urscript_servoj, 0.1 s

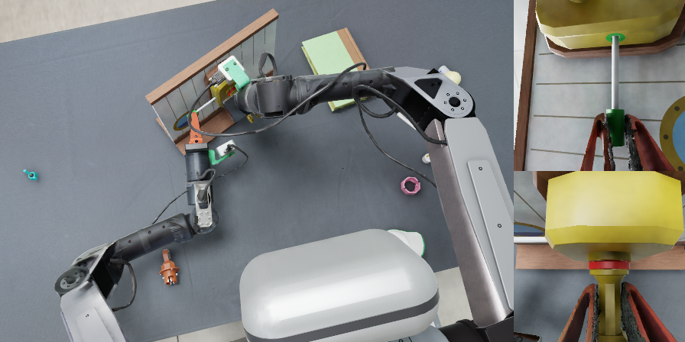R joints 37 168 -85 -34 -75 63, 554 5 195, 48 19 -85, 41 -91 2, 14. L joints 1 151 -77 148 72 -9, 551 118 166, 97 -16 18, 20 9 -98, 11. Camera 164 69 1029, 26 -7 -96, -25 -97 0
servoj([0.6427, 2.9289, -1.4868, -0.5943, -1.3028, 1.0914]) # right
rq_move(215) # right
servoj([0.0176, 2.6318, -1.3489, 2.5773, 1.2622, -0.1551]) # left
rq_move(223) # left

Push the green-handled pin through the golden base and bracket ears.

rq_move(255) # right
servoj([0.0144, 2.6534, -1.3620, 2.5718, 1.2610, -0.1459]) # left
rq_move(255) # left
